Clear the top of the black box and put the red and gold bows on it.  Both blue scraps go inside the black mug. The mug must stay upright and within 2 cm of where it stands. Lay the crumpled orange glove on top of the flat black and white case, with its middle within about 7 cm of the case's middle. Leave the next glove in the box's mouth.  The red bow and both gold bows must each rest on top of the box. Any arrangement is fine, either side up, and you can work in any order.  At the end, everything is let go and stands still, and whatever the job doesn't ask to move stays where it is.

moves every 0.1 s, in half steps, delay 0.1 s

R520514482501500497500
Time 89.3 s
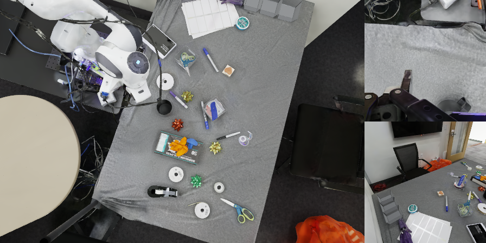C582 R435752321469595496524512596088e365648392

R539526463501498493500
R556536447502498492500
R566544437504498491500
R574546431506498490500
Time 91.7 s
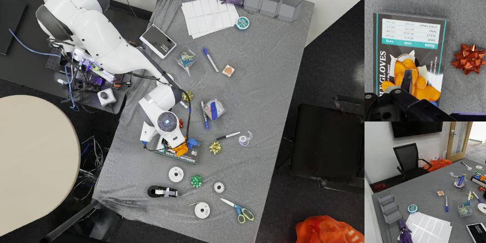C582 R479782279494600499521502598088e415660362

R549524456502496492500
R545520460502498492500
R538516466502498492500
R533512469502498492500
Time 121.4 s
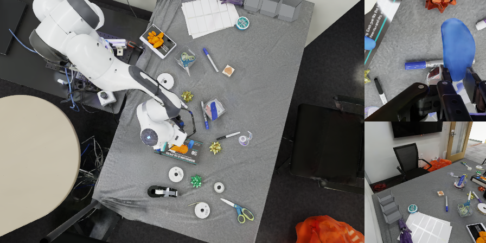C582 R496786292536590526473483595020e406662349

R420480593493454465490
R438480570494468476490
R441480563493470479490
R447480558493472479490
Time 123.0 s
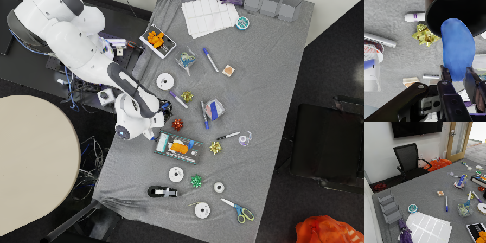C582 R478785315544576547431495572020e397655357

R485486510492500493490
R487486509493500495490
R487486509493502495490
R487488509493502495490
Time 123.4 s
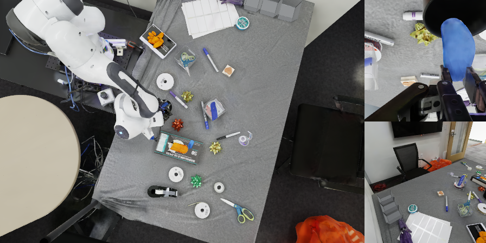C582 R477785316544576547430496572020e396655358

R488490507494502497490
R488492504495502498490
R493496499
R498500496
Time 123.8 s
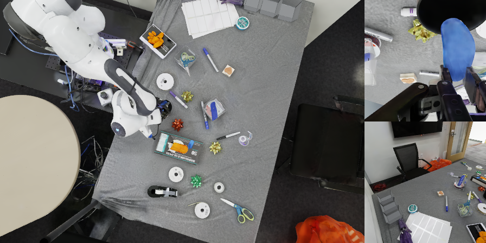C582 R476783318546576546430498572020e395653361

R502504495
R503508494
R504508495
R504506495
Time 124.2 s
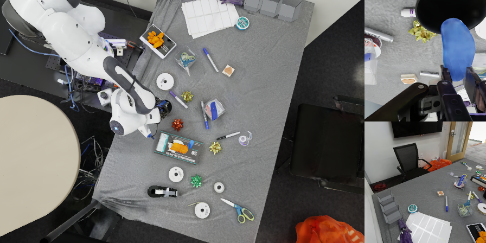C582 R475782318546577545431499572020e395653362

R505506497
R505506497
R505506497
R505504497
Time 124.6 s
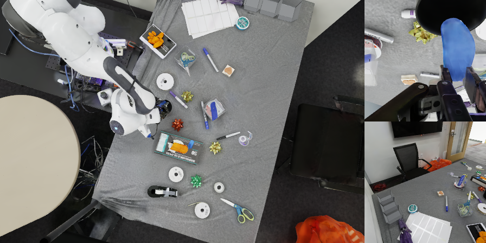C582 R475783317546577545431499572020e395653362

R505500497
R507498496
R505496497
R504498498
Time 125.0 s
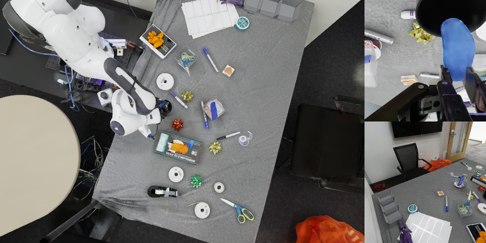C582 R475784317546577545431499572020e395653361

hold
hold
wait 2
R498528501
R498556501
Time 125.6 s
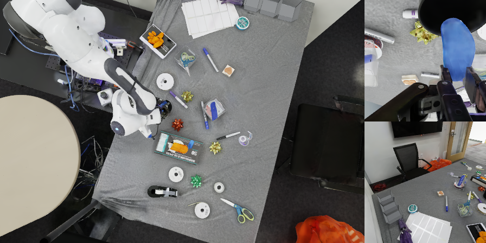C582 R476784317546577545431499572020e396653360

R498566501
R499574503
R499568503
R503558501
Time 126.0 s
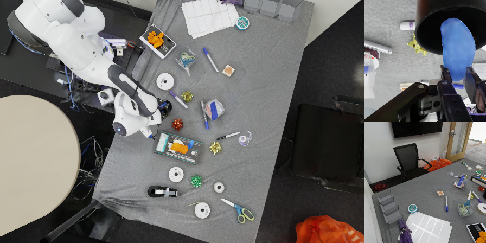C582 R475792317546577545431499572020e397656355

R504546498
R505532497
R504526495
R504520495
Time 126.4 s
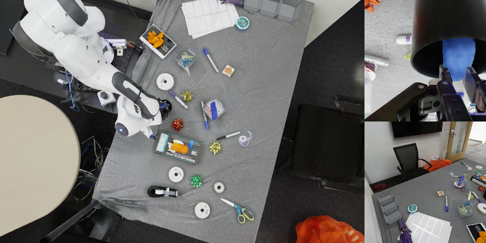C582 R475799318546576546431498572020e399659350

R504520495
R503520496
R503520496
R504518498
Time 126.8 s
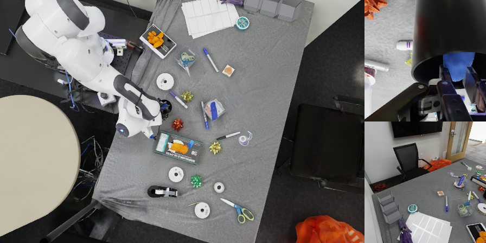C582 R475802318546576545431498572020e399661348

R504512498
R504506498
R503502496
R503500496
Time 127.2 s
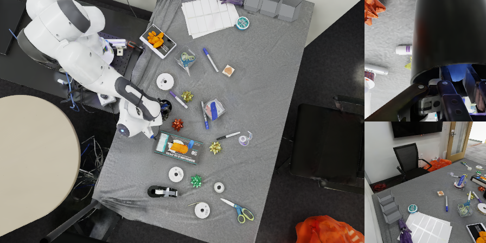C582 R475804318546576546431498572020e400662346

hold
hold
hold
hold
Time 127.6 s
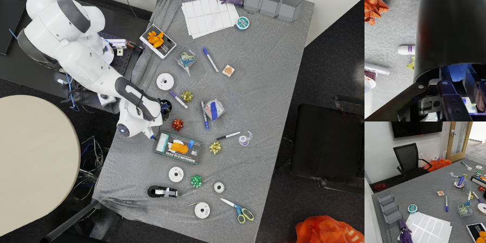C582 R476804317546576545431499572020e400662346

R498500501500500500514
R498498501500500500508
R498498501500500500508
hold
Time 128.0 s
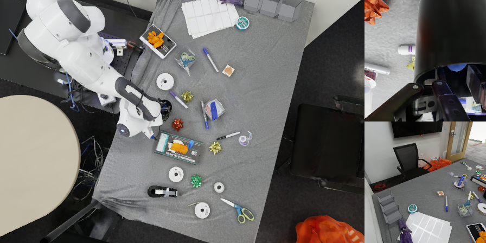C582 R476804317546576545431499572028e400662346

hold
hold
R501462497496498502500
R502426495493496504500
R517416473487490509500
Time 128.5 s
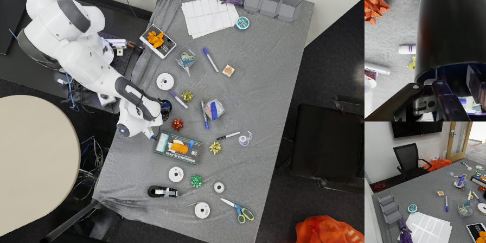C582 R476803317546577544431500572028e400661347

R528416455482486517500
R532430446480484522500
R537454437481484524500
R537474430481486524500
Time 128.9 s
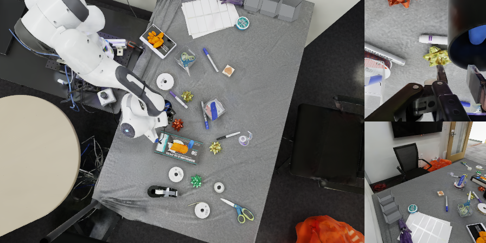C582 R481793309540583538426505567028e400658353

R536488424483486523500
R541500417481486524500
R546508412481486524500
R548514411481488524500
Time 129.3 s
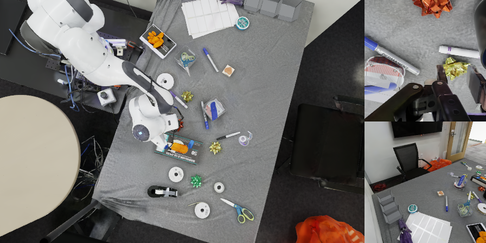C582 R487789299530591530421507560028e404660352

R551514409481488524500
R550514407481488524500
R548512408479488525500
R549512406479488525500
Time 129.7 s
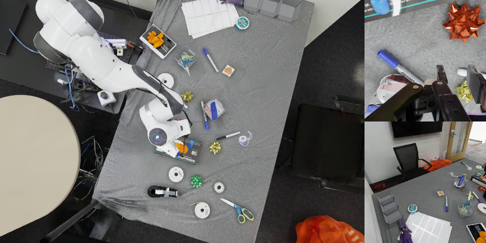C582 R495789287520596520416507553028e410665347

R546514407479490525500
R542514414481492524500
R533514426485494522500
R526518438487496518500
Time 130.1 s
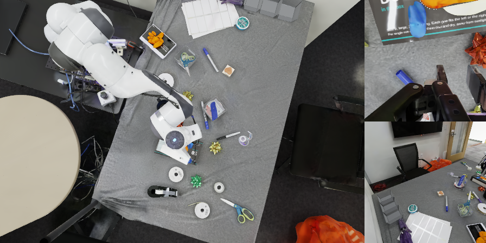C582 R502790276512599511411505546028e417672343

R517520448489498517500
R511520453491500516500
R508518460492500515500
R506516465491502514500
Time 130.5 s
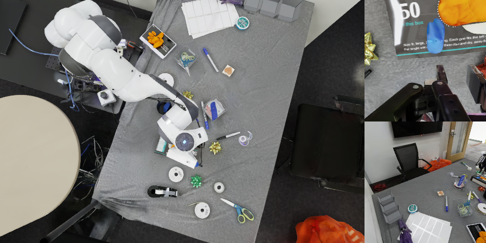C582 R505793270507600506409504542028e422677341

R504512469491502514500
R503512471493502513500
R503510471493502513500
R501508472492502511500
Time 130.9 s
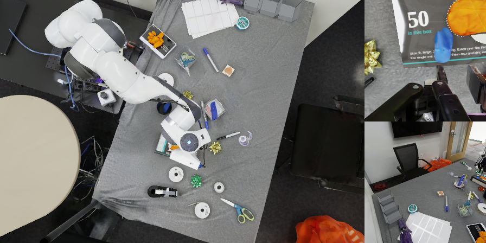C582 R507795267504600503408503540028e424680340

R497506477494504510500
R494504480496506509500
R493502483496506509500
R491500484498506508500
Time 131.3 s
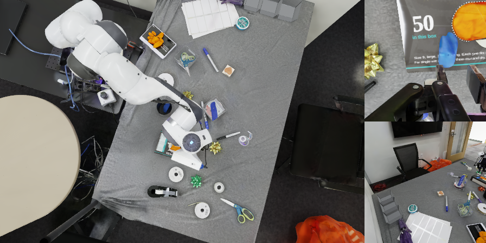C582 R508796266503600502408502539028e425682339

R492500486498506508500
R491500487498506508500
R494500489498506508500
R496500493498504505500
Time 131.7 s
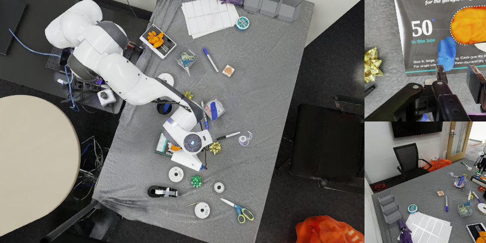C582 R507796265501600501408501540028e426683339

hold
hold
hold
hold
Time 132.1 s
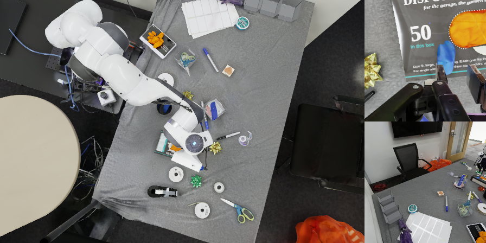C582 R507796264499600500409499542028e426684339

hold
R501524502500498500514
R503542501500496500514
R504550500500496500510
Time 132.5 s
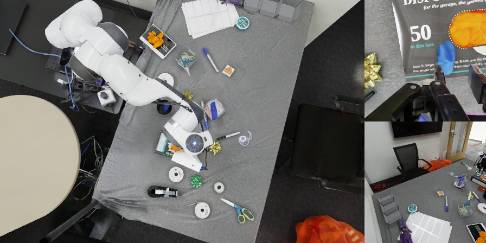C582 R507797264499600500409499542037e426684338

R507552496
R510548493498496496500
R512540489497496495500
R512534489497496495500
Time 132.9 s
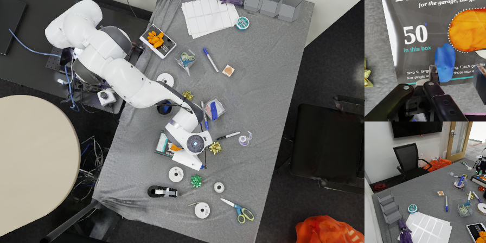C582 R506804265497600502409497541042e428687337

R510522490496496493500
R510518490496496493500
R509518491497496495500
R507520492497496495500
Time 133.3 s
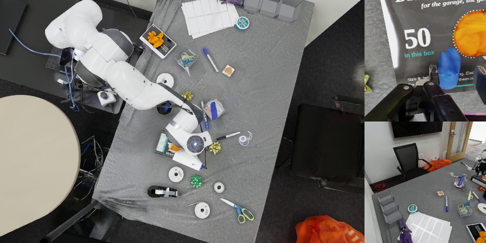C582 R507808265497600502409497541042e429690336

R507522492497496495500
R509520491497496495500
R508514489497496495500
R508508489495496496500
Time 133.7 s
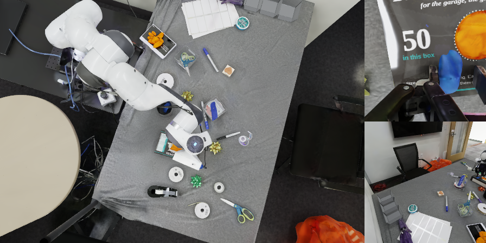C582 R507810265497600502409497541042e429691336

R508504489495496496500
R509502491495496496500
R509502491497496495500
R506502494497496495500
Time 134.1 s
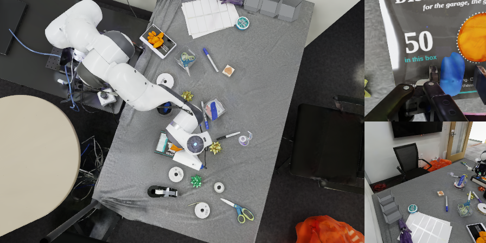C582 R507811265498600501409498540042e429691335

R503502496
hold
R496502502
R496500505
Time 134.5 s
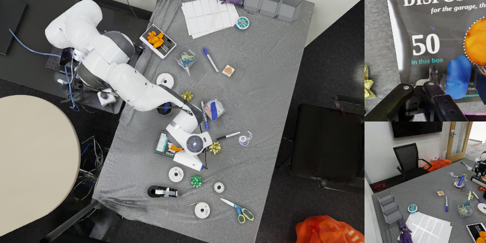C582 R508811263499600500408500539042e429692335

R496500505
R496500505
R496498505
R496498505
R496498505
R496498505
R496498505502502499460
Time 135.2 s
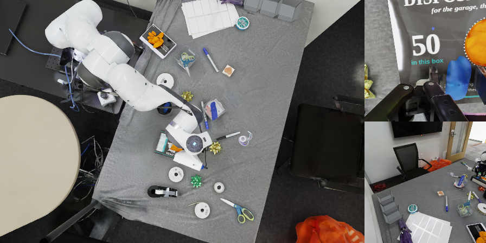C582 R508811263500600499408500539042e429692335

R496498505503502501460
R498498505503502501462
R499500507503502501473
R501500506503500501478
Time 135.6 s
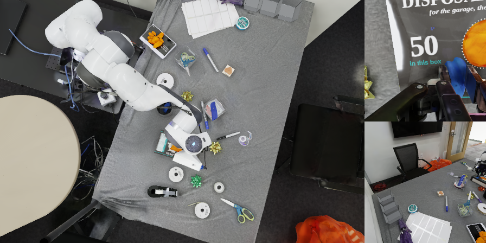C582 R508811263500600499408500539022e429691335

R501500506503500501479
R501500506503500501480
R501500506503500501480
R501500506
R501500506
R500500504
hold
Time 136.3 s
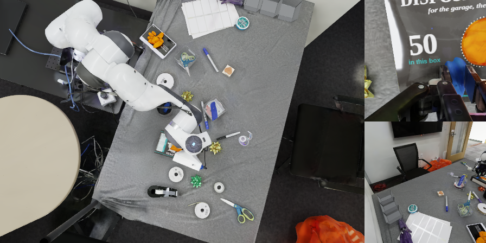C582 R508811264500600500408500539020e429691335

hold
hold
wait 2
R500460500
R497418504
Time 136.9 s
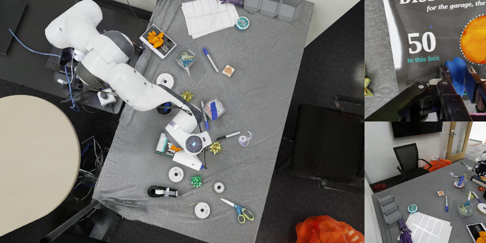C582 R508811264499600501408499539020e429690336

R478388527
R458368549
R438392572
R425424585
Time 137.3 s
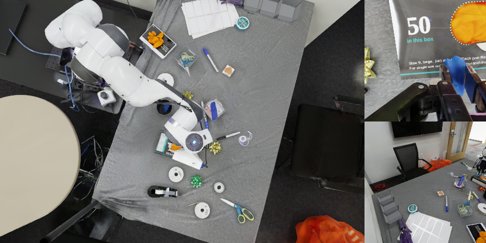C582 R507799268500600502408499539020e426683339

R420452588
R436474566495502498490
R440484562494504497490
R442490561493504495490
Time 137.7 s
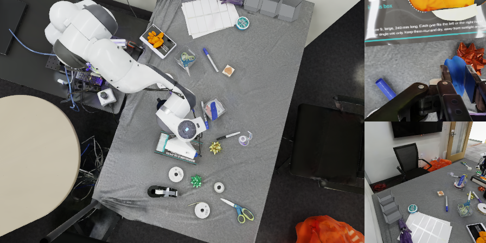C582 R498792280497600504407496537020e419670347

R438490567493506495490
R451488553493506495490
R451484556493506495490
R450484559492506493490
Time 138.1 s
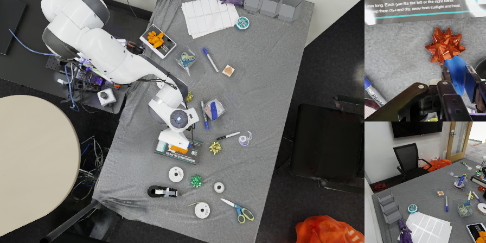C582 R490793290497600504407496536020e414664353

R445486566490508494490
R452486551490508494490
R450488554490508494490
R451490556492508493490
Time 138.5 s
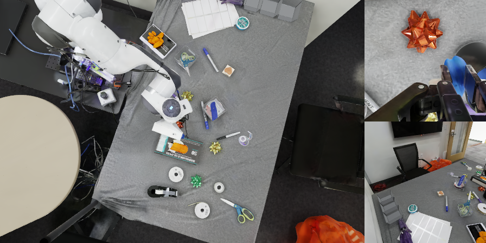C582 R483793300497600504407496536020e410658359

R446496565492508493490
R457494550492508493490
R464514539492506493490
R476528527492506493490
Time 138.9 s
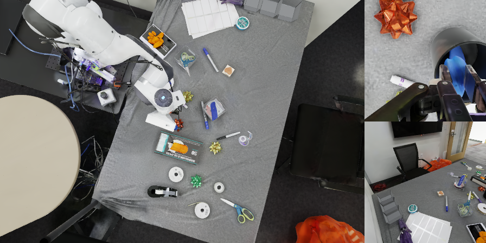C582 R475794310497600504407496536020e406655364

R483540518492508493490
R490542515493508495490
R498530505493508495490
R507528496493506495490
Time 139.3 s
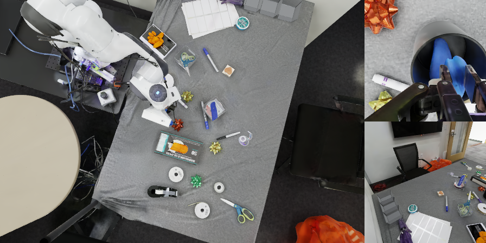C582 R471800315497600504407496537020e405654365

R514526488493506495490
R515526485491504496490
R515526485491504496490
R514526484491504496490
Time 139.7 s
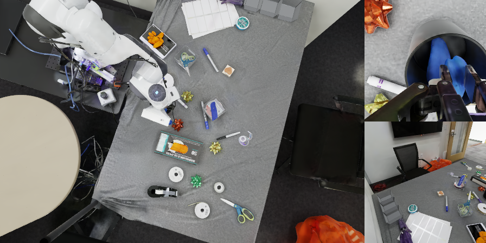C582 R470803316498600504407497538020e406655364

R514526484492504498490
R511526483492504498490
R511522483492504498490
R512516480492504498490
